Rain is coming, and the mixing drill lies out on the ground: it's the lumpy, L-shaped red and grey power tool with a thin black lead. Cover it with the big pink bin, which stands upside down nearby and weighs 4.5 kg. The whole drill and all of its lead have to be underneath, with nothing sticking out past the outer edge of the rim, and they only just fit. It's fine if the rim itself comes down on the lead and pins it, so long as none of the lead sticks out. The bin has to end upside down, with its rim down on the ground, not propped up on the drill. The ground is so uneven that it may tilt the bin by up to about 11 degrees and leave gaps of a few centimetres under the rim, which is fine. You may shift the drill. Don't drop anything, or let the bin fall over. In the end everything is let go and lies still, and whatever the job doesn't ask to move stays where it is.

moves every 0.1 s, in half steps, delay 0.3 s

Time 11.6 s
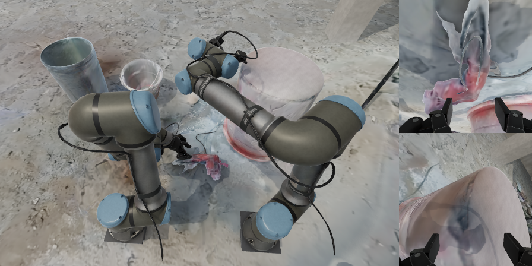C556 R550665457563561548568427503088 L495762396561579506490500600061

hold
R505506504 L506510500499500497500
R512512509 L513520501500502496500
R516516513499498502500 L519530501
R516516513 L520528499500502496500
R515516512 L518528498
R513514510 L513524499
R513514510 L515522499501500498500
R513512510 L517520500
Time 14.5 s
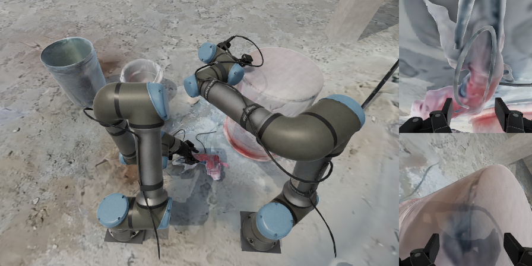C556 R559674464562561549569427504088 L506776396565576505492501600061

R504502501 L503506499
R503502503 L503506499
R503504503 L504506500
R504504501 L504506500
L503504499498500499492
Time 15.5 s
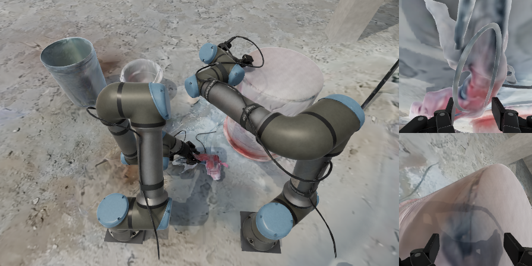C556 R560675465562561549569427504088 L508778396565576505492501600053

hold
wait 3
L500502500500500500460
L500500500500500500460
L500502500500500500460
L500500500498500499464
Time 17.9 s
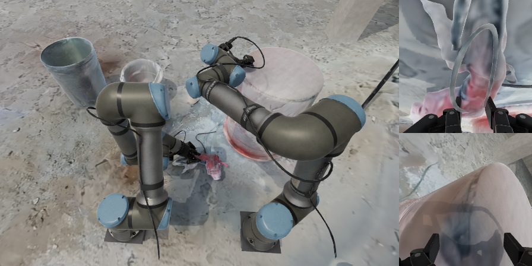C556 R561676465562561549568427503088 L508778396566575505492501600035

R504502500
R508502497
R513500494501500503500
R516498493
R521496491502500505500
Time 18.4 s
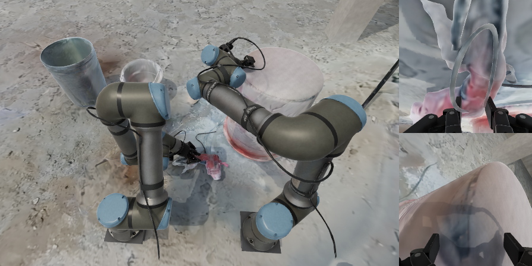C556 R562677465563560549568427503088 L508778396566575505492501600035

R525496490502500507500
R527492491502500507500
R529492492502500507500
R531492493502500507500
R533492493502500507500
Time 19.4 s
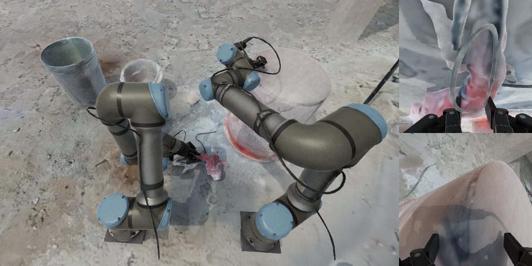C556 R573674462557564551574433501088 L508778396566575505492501600035

R525494497500500506500
R525496497
R527496498500500504500
R527496496500500504500
R527496496
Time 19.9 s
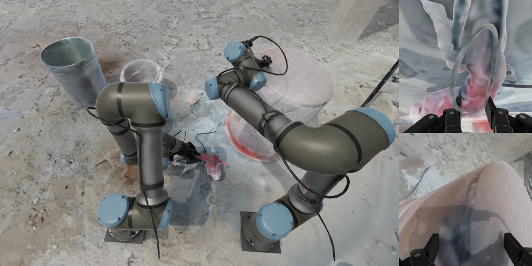C556 R578672461554566552577436501088 L508778396566575505492501600035

R527498496499502504500
R543494495
R530500495499502504500
R527500496
R537500497498500506500
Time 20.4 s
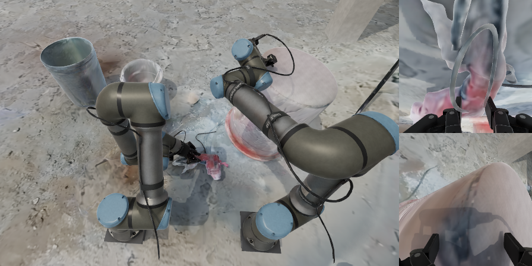C556 R582670461552568553579439500088 L508778396566575505492501600035

R545498496
R529504498496500505500
R549502502495500507500
R535502499
R554496504495502507500
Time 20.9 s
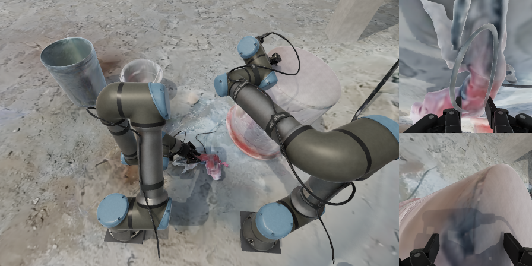C556 R586668461549569553581442500088 L508778396566575505492501600035

R500500500500500500500
R500500500500500500500
R508504501
R487506499
R484504496
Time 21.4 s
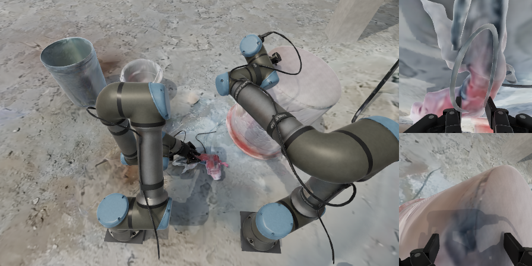C556 R584668461547570554582443502088 L508778396566575505492501600035

R492502499
hold
hold
hold
R506498500499500502500
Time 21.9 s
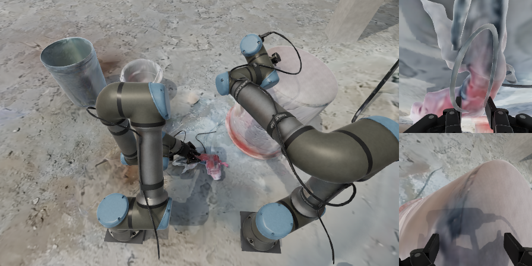C556 R583668461546571553583445502088 L508778396566575505492501600035

R510498502499500504500
R516494502499500508500
R520492504499500508500
R524490505499500508500
R526490506499502508500
R530490505501502509500
R530490505500500511500
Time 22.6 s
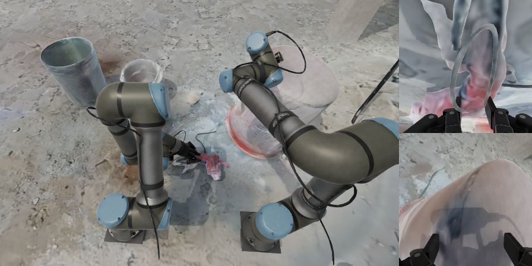C556 R585667461542574553586449503088 L508778396566575505492501600035

R532490506498500510500
R532490506498500510500
R532492506499502508500
R532492506499500508500
R532492506498500510500
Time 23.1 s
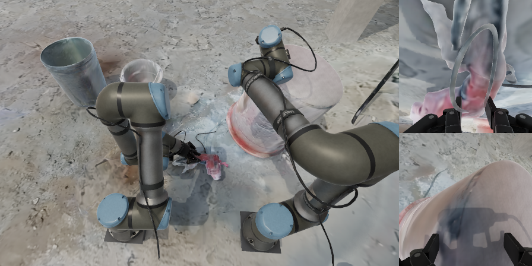C556 R591665462536577553590456503088 L508778396566575505492501600035

R532492506496500509500
R532494506498502510500
R532494506498502510500
R530494505499500508500
R532492506498500506500
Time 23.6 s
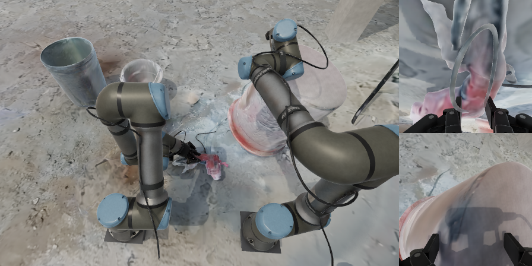C556 R598663463530580552593463504088 L508778396566575505492501600035

R530492505499500504500
R532494506498500506500
R520498504
R520498504
R518498503497502501500
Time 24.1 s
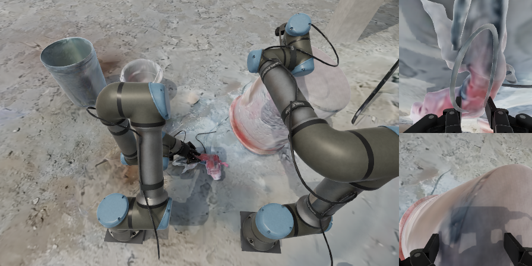C556 R604660464525582551595469504088 L508778396566575505492501600035

R523498502499502504500
R520498504
R518500503
R518498503499500502500
R516500502
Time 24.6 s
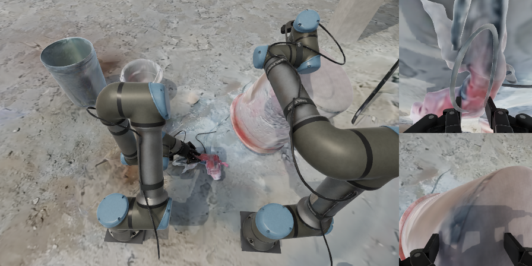C556 R608659465523583551596472504088 L508778396566575505492501600035

R516500502499500504500
R514502503
R513502501
R510502502
R512502502497500501500
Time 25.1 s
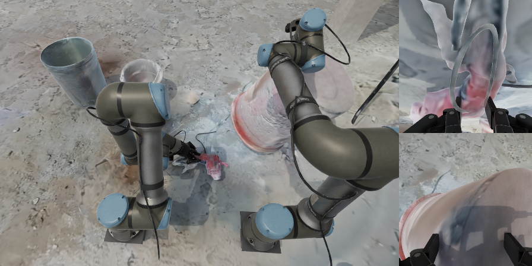C556 R612658466521583551596474504088 L508778396566575505492501600035

R512502502
R508502501
R506502500
R508502501
R508502501499502502500
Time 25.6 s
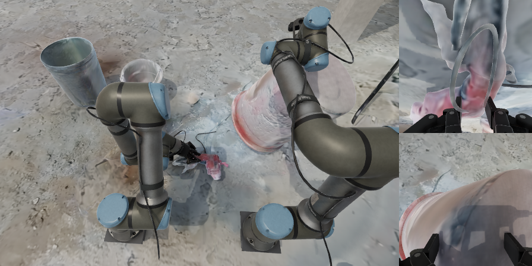C556 R614658466520584550597475504088 L508778396566575505492501600035

R508504501
R508504501
R508504501
R508504501
R508504501497500501500
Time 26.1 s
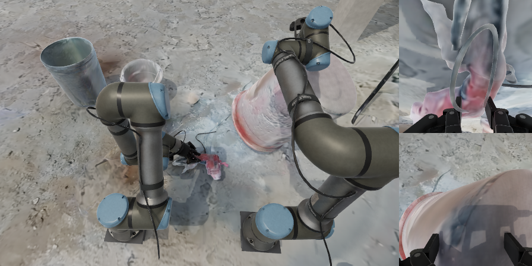C556 R615657466519584550597476504088 L508778396566575505492501600035

R510504502
R508504501
R508504501
R506504500
R504504500
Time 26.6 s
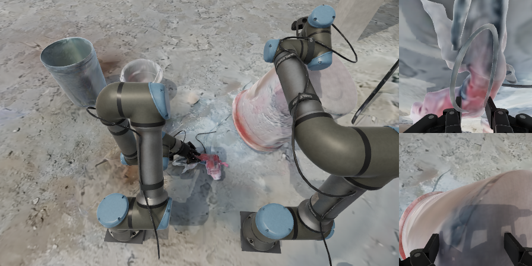C556 R616657466519585550597476504088 L508778396566575505492501600035

R502506501
R502506501
R502506501
R502506501
R502506501
R502506501
R502506501
R502506501
R502506501
R502504501
R502504501
R503506499499500502500
R503506499
R501508498499498504500
R501508496
R500510494499496504500
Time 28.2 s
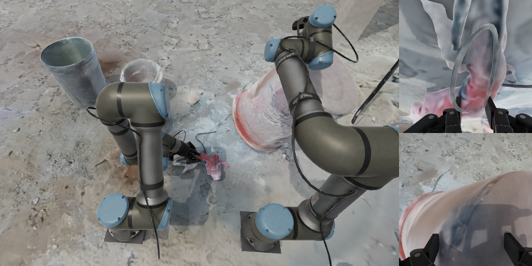C556 R617657466518585550597477504088 L508778396566575505492501600035

R501510492499494504500
R501510487499492504500
R501510486497490501500
R501510481498488499500
R501510481498488499500
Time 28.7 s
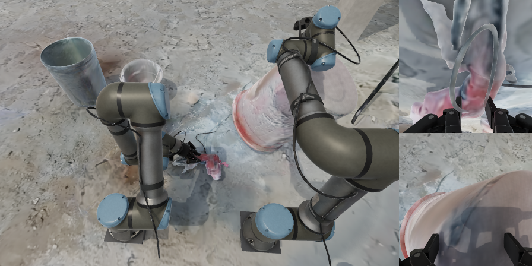C556 R617657465514585551598479507088 L508778396566575505492501600035

R505514476496484499500
R504516474496482500500
R508514469496480499500
R507520466496478499500
R506518468496478500500
